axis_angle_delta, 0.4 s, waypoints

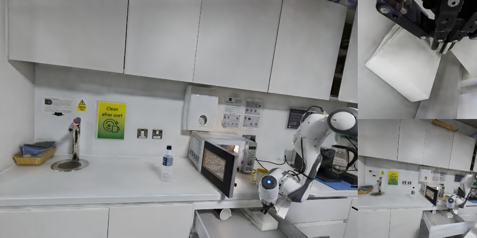R 443 -45 -88, 29 -60 -74, 15 -74 66, 4. Camera -115 962 509, 86 -50 -11, -49 -87 11

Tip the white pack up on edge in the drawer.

position: 3.0 -0.5 -2.9; rotation: 0.02 -0.98 0.19 5.8; gripper: 0.0
